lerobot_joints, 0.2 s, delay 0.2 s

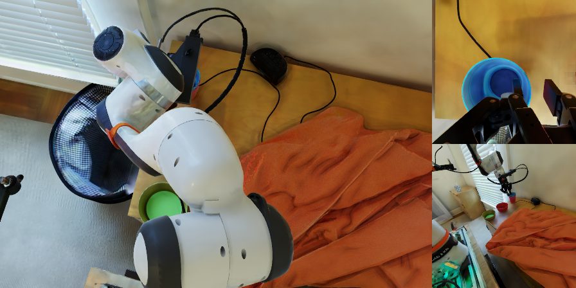R joints -10 29 40 -113 -49 126 -36, 568 211 111, 16 -30 -94, -99 -10 -13, 30. Camera 196 6 1338, 22 7 -97, 30 -95 0
{"j1.pos": -10.3, "j2.pos": 29.2, "j3.pos": 39.9, "j4.pos": -112.6, "j5.pos": -49.3, "j6.pos": 125.8, "j7.pos": -36.1, "grip.pos": 34}

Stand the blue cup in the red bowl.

{"j1.pos": -10.1, "j2.pos": 30.7, "j3.pos": 39.9, "j4.pos": -111.6, "j5.pos": -49.4, "j6.pos": 125.8, "j7.pos": -36.1, "grip.pos": 34}
